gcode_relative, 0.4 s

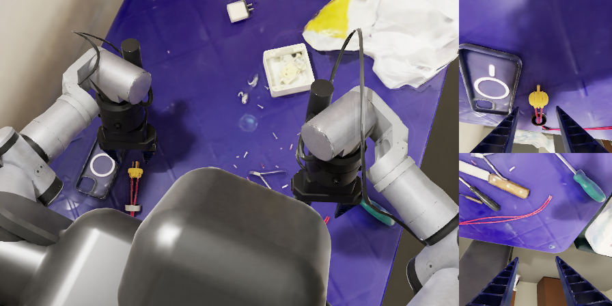R 267 -138 195, -27 -10 -96, 34 -94 0, 56. L 247 277 46, -30 -11 -95, 35 -94 0, 55. Camera 52 -35 1284, 23 9 -97, 37 -93 0

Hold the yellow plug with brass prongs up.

T1 G91 G1 X-12.0 Y45.6 Z-21.6 A6.9 B-6.4 C7.4 S56.0
T2 G91 G1 X-7.9 Y-4.3 Z-21.6 A0.0 B0.2 C0.1 S45.7
